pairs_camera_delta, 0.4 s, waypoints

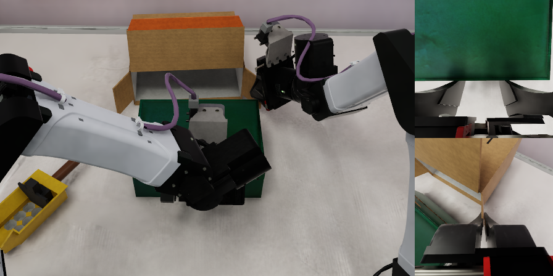R 99 -98 965, -56 -25 79, 79 -45 42, 3. L -8 85 808, -1 -10 99, 100 1 1, 81. Camera 699, 1 -67 -74

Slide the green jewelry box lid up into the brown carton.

R: position x=-1 y=+0 z=+0 rotation rx=+0.0 ry=-0.1 rz=-0.2 grip=-3 | L: position x=+3 y=-36 z=+30 rotation rx=+3.3 ry=+0.4 rz=-2.6 grip=+1
